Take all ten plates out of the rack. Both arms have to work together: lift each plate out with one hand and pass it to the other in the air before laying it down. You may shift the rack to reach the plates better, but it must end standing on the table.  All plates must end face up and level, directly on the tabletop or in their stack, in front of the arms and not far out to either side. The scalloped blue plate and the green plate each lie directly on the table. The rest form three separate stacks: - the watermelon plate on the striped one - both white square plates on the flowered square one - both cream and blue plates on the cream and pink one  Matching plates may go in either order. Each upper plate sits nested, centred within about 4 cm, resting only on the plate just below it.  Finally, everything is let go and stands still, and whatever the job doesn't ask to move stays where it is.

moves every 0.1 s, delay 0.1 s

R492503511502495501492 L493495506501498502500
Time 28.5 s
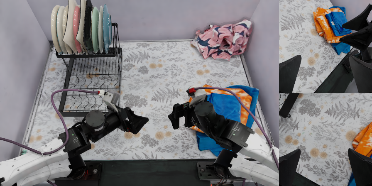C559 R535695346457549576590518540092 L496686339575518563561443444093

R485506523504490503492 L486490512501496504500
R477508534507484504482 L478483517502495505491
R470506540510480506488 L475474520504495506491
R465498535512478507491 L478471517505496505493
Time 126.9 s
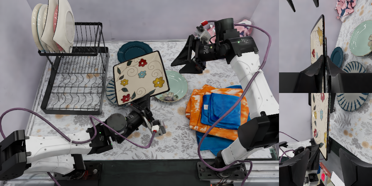C559 R530659375420554527557582508057 L506673351572500570530590469004

L500497500
L500497500
L500497500
R494506501498500501500 L500497500
R488511502 L500497500
R480519505496499501500 L500497500
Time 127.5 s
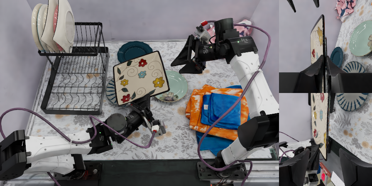C559 R529660375420554527557582508057 L506673351572500570530590469004

R474527508494499501500 L500497500
R480523509495501500500 L500497500
R481522511497502500500 L500497500
R484518511499503500500 L500497500
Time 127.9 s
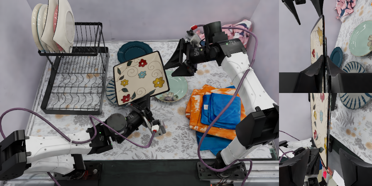C559 R522665375418554521556583506057 L506673351572500570530590469004

R486515510500503499500 L500497500
R486515510500503499491 L500497500
R488515510500503499491 L500497500
R489515509500503499493 L500497500
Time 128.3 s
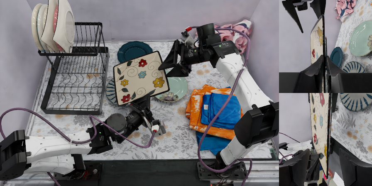C559 R518668376418553521555583506053 L506673351572500570530590469004

R490515508499503499500 L500497500
R492514508499503499500 L500497500
R492513507499503499488 L500497500
R492513507500503498488 L500497500
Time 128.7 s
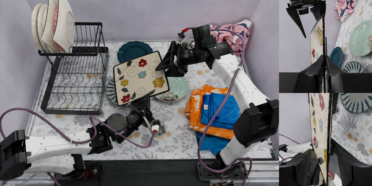C559 R515670378418553521555583505048 L506673351572500570530590469004

R493513506500503498491 L500497500
R495512505500503498483 L500497500
R498511505499503499483 L500497500
R499510505499503499487 L500497500
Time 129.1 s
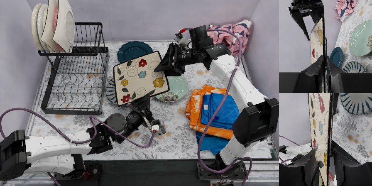C559 R513671378418553522555583506028 L506673351572500570530590469004

R499509504
R499509504
R500509503
R500508502
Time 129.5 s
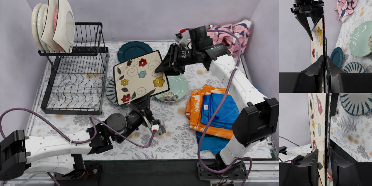C559 R513672379418553522556583505022 L506672351572500570531590469004

R500504502500501499485
R500501501501501499485
R500499501501500500484
R500498500500500500492
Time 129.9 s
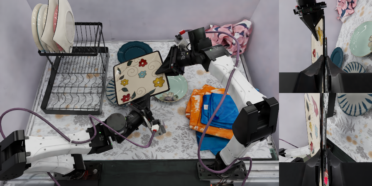C559 R513674379420555523557582504008 L506672351572500570531590469005

R500498500500500500492
R500498500500500500492
hold
hold
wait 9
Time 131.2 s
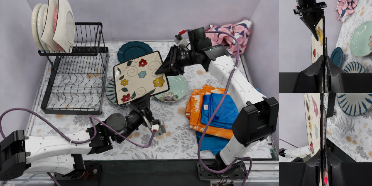C559 R513674379420555523557582503008 L506672351572499570531590469005

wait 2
R500498500 L500502500500500500514
R499497500 L501504500500500500509
R499495500 L502506500500500500525
R497489501504498502492 L503515500497501501514
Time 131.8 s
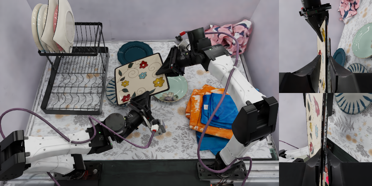C559 R514675379421557522559581499008 L506670351571497570532590472018

R496486501506497503492 L502518498497501502529
R495482501507497504492 L501526497495501504518
R494481501507496504492 L491531488494500505524
R493478500508496505492 L483538479493500507511
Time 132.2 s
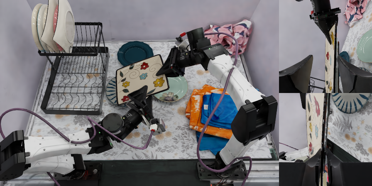C559 R514676379423560522560580495008 L506665351571490569537589475050

R493477500508495505492 L471542472491500507515
R492475499508495507492 L464554474489498512508
R491471497508494508492 L477571487487497519506
R490469496508494510492 L494584498486497526500
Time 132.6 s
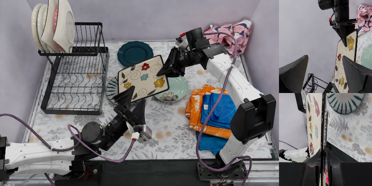C559 R515679380426563523564577494008 L495652341570473566553582478066

R490468496508494510492 L509591505487497530500
R489468496508494510492 L516595506487498532500
R490469496508494510492 L515592504487499531500
R490472495507494510492 L514587503488500529500
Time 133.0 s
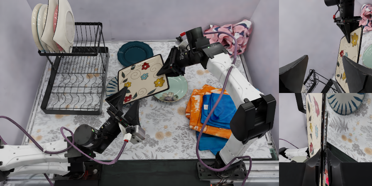C559 R515678381426563524564577496008 L492653341567473569555581478066

R492477493505494509492 L512580502488501527500
R494481492504495508492 L507563501490501522500
R499487489502495506492 L490539505489498513500
R505493489502496504492 L474519510488496504500
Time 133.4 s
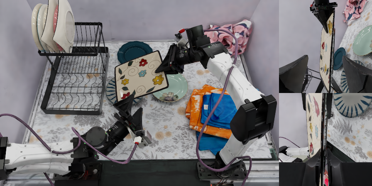C559 R513673381422557525560580501008 L495668341571489570541587472066

R507501491500497502492 L472508511490495501500
R516515490499497500492 L468501517490494498495
R523528488497497499492 L473500520488495498495
R529534488496498498492 L474498522487495498500
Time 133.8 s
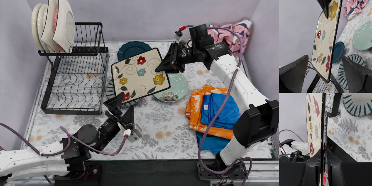C559 R513669377418552523555583509008 L486667345565490575550581468064

R534537487497498497492 L473491523486496494500
R536538482499495497492 L468484525487494491500
R535539480499493497492 L466479523489493490500
R538544478499492495492 L463471523490492488492
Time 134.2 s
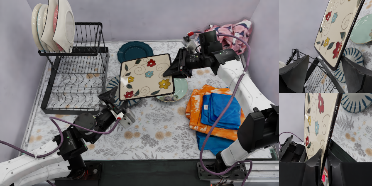C559 R521672375416549523552585509008 L480670353562500578554573457062

R539551475498491494492 L458460525492489485492
R538557472497490492492 L456453525495487484493
R539562469496490490492 L455446526497486482494
R534554467492492494495 L469466519492494485500
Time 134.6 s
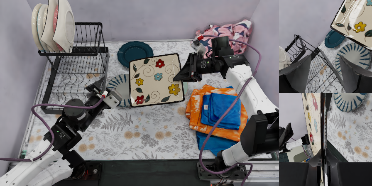C559 R531678372415548523552583518006 L467662363550499587569560461054

R530543469492493497495 L476483516488498488500
R521537467491494500495 L476491519484498489500
R511532465490493502495 L478495519482499489500
R503528464489494503495 L479494517483500489500
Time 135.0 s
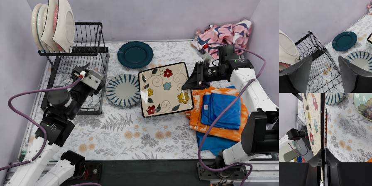C559 R540688369418553522557579523006 L455651370540495591582546466051

R494526464487495504495 L478492516484499488493
R487525466486497504495 L478492516483499487493
R483523469487497504495 L479492515484499487495
R478522471486498504495 L477491516484498486495
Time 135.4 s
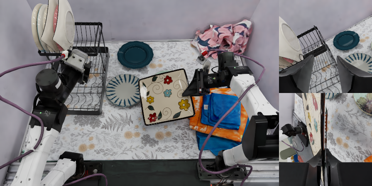C559 R539693364418553520557578526006 L446646378534501594589532468044

R478523472486500504495 L476492515483498486500
R480525475485501503495 L477494514483498487500
R479527475485502502495 L476489513484497486500
R478529477486502500495 L476490513484497485500
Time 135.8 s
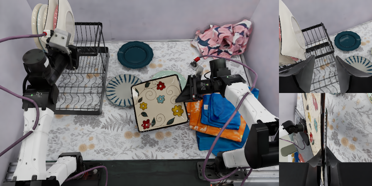C559 R532695359415550517553580528006 L437642388528508596595516471040

R481529480487503499495 L479494510485498487500
R483531482487504498495 L477495512484497486494
R486532486488506496495 L477496512483497486493
R488533489490507495495 L476493512483496486495
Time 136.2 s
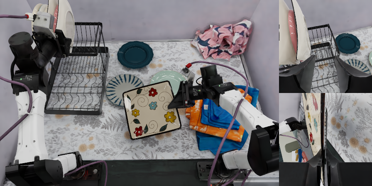C559 R524698353413547512549583527006 L428637395523513596597501476036

R487534489490507494495 L477495513484496486500
R487534490491507495495 L481501510484497487500
R488533493492507494495 L484503508485498488500
R494530497493507494495 L490506501487499491500
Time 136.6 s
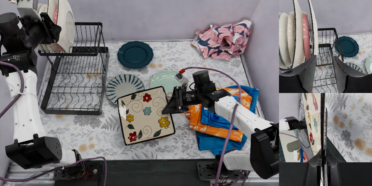C559 R518702349413547510548584525006 L420632403519519596598488483033

R496528499494508494495 L495509500489500493500
R497527500495508494495 L499511499491501495500
R496529499494507494495 L499508501493501497500
R497529498494507494495 L498508502494501498500
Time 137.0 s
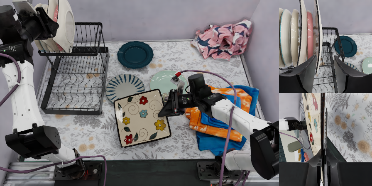C559 R514704347412547510548584524006 L417633407518524595597481486033

R498528500495507494495 L498507501495501498500
R501527502495507493495 L499504498495501499500
R502528503495508493495 L499503498496501499500
R501528503495507493495 L499502498497501499500
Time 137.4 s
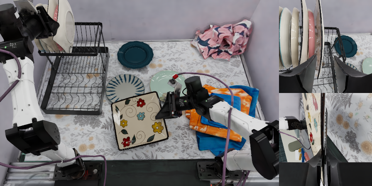C559 R512704345412547509548585524006 L416635410519525595597480487033

R501529502495507493495 L500504499496501499500
R502528502495507493495 L500504498496501500500
R504528504495507493495 L500503497497501500500
R506528505495508493495 L500501494497501500500
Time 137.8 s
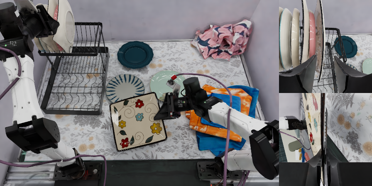C559 R510705344412547509547585524006 L416636411519526595597479487033

R507528506496508493495 L499499493
R507528506496507492495 L500499493
R507527506496507492495 L500499493
R506524505496507493495 L501501493
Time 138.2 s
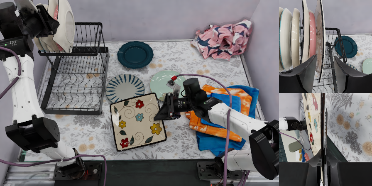C559 R511706344413547510548584523006 L416635411519526595597479487033

R505519504496505494495 L501504494497501500500
R503512503498503496495 L501505496497501500500
R501503503 L500503497
R500498501 L499500498
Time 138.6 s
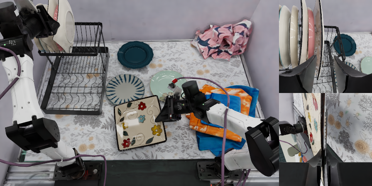C559 R512712345416553513555582517006 L416636410519528594597478487033

R499496500
R499496500
R499496500
R499496500
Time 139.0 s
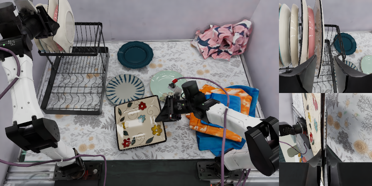C559 R512713345417554513555582517006 L416636410520529594597478487033

R499497500
R499501501497494501495 L499501504
R499505501495490501495 L497503508501499499500
R498512501492484502495 L497506513501498498500
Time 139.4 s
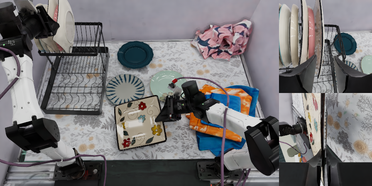C559 R512713346417554512555582517006 L416636410520529594597478486033

R499516498490481502495 L497507517500498497500
R498521494492483503495 L498508520500498498500
R497524488493485504495 L501508521500498498500
R497526483495489505495 L503503520502498498500
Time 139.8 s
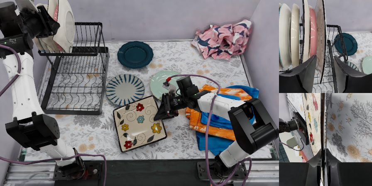C559 R511720349418557500556581517006 L415639413520530593597477487033

R495526484496491505495 L505498519503498499500
R496524485497493506495 L507495519504498499500
R499524484496494505495 L507496520503498499500
R501522481496494504495 L507498520502498499500
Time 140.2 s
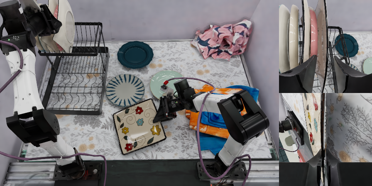C559 R510728350417556497555582518006 L416641417520530593596477487033

R502520481495494504495 L506500520502498499500
R504523482496494502495 L507500519502498499500
R506528482495495500495 L507500519502497499500
R509532482495496498495 L507498519503497499500
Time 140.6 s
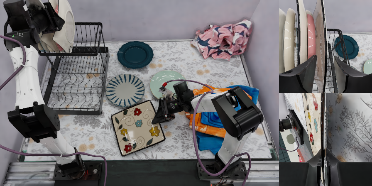C559 R509731350414551495550585520006 L417642422520531593596477486033

R511535483496498496495 L507498520503497499500
R513537483496499494495 L506498519503498498500
R515538484496499493495 L506498519502498498500
R515535484496500492495 L505497515502498498500
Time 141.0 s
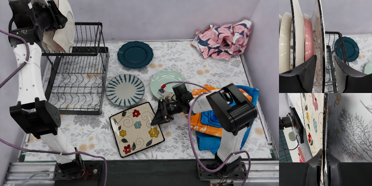C559 R508734350412548492545587521006 L419643426520530593596477487033

R515531484496500492495 L504498511502497499500
R513526483497500491514 L501499507502497499485
R512524483497500491508 L499498506502497499485
R512521483497500490521 L497499505502498499479
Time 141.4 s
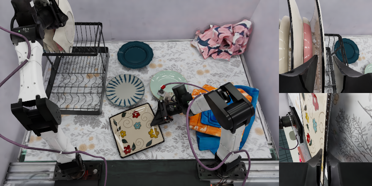C559 R507735349412547492544587521011 L419643428520530593596477487024

R514519484496501489511 L496500504501498499489
R518517485496501488515 L497499504501498499491
R522515487497501486506 L500498503
R526514489498501485509 L501494503501499499491
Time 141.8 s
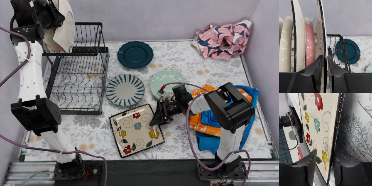C559 R508735349412547491545587521030 L418643429519530594597478488009

R528512491499501485505 L501490502501499500491
R529513494499502485506 L502483502502499500491
R530513495498502485500 L503476500503499501491
R529513495497502487500 L504467497505498501491
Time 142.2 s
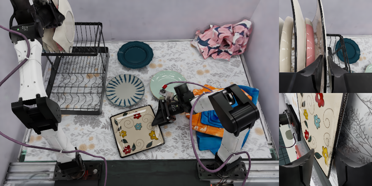C559 R511734349414551491548585523038 L418642429519532593597478488009

R528513493497501488500 L504459494507498502492
R528512492496501489500 L505451491510498502492
R528513488495500489500 L507443488513499502492
R531507486493500489500 L509435484517499502492
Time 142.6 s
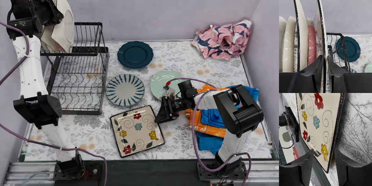C559 R515732353415552495549583525039 L417640429517535592597478490009

R533500485492500489500 L510430482519500502492
R536486486492500490500 L511427481521500501492
R530492482492499490500 L510431483521500501492
R531488479490498490500 L510428482523500501492
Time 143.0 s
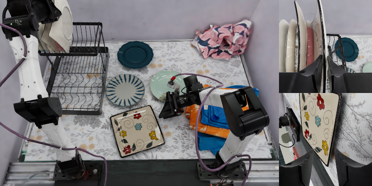C559 R520726357415552498550582527039 L418634426517533593597478490009

R528496474488498489500 L511429482523500501492
R525504473487499489500 L511429483523500501492
R520511473488499490500 L510429483523500501492
R516517472488499490500 L510429483523500502492
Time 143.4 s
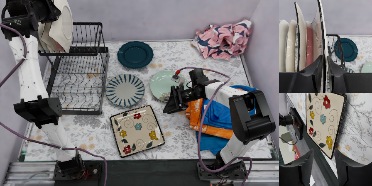C559 R523719358415553498550582528039 L418634425517533593597478490009

R515518474488499490500 L510429483524500502492
R514518476489499490500 L510429483524500502492
R514518477489499491500 L510430483523500502492
R516511480490500491500 L510428483524501502492
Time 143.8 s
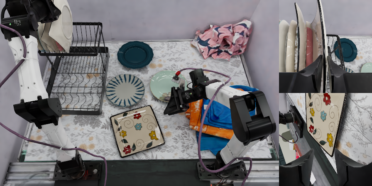C559 R524719356416554496551582527039 L419632424517532593597477490009

R515510482491500492500 L508437488522501502492
R512508485491501493500 L503448495520500503492
R508506487493501494500 L500460501517500503492
R506506489493501495500 L500469505514500503492
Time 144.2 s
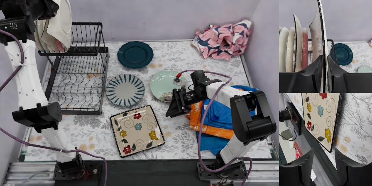C559 R526720354417556494553581525039 L421622419517523596597478488009

R506505490494501495500 L499474507512500502492
R506505490494501495500 L499476507512500502492
R505504491495501496500 L499476507511500502492
R504503493496500497500 L499477507511500502492
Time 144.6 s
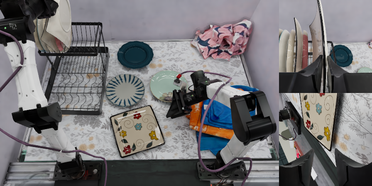C559 R527721353419558493555580523039 L421620419517521596597479488009

R502502495497500498500 L499481505509500502492
R501502497 L499484504507500502492
L499488503505500501492
L500492501503500501492
